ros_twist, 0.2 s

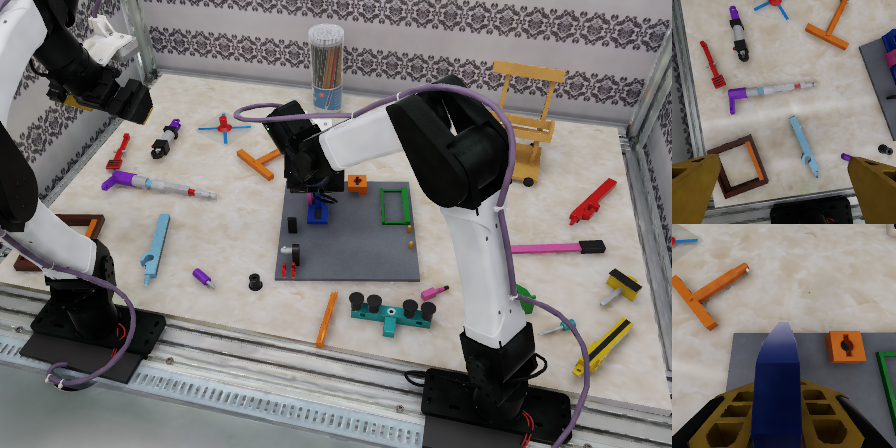R 347 39 79, 70 14 -70, 20 -98 1, 12. L 233 334 251, 42 -7 -91, -16 -99 0, 92. Camera -433 -181 755, 69 17 -70, 23 -97 -1

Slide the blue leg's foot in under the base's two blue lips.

right_twist: {linear: {x: 0.000, y: 0.000, z: 0.000}, angular: {x: 0.01, y: 0.00, z: -0.02}}
right_gripper: {position: 0.000}
left_twist: {linear: {x: 0.000, y: 0.000, z: 0.000}, angular: {x: 0.00, y: 0.00, z: 0.00}}
left_gripper: {position: 0.093}
